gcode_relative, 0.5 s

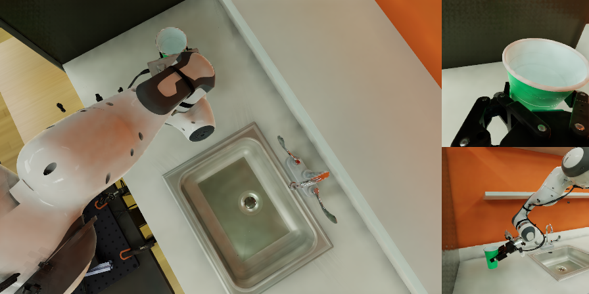R 594 373 209, 18 90 -40, 98 -19 0, 77. Camera 510 -63 965, 7 12 -99, 86 -51 0

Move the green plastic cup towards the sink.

G91 G1 X-2.2 Y-13.8 Z0.5 A0.0 B0.0 C0.0 S77.7
